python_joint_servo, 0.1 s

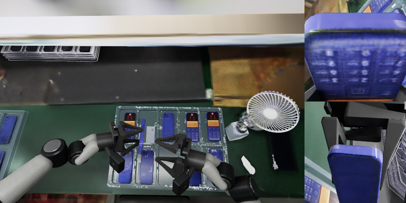R joints 17 44 -1 -133 -9 -30 -50, 384 -26 213, 26 94 -22, 61 2 79, 72. L joints -40 54 -60 -95 -15 -38 -10, 435 42 177, 24 -91 -34, -57 15 -81, 51. Camera 305 -25 772, 39 4 -92, 2 -100 -3
right.servo_j([0.288, 0.773, -0.023, -2.327, -0.152, -0.519, -0.881])
right.gripper.move(0.072)
left.servo_j([-0.694, 0.944, -1.050, -1.662, -0.259, -0.667, -0.181])
left.gripper.move(0.051)

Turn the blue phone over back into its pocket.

right.servo_j([0.269, 0.726, -0.089, -2.346, -0.219, -0.472, -0.870])
left.servo_j([-0.650, 0.987, -1.057, -1.705, -0.186, -0.698, -0.105])
left.gripper.move(0.041)
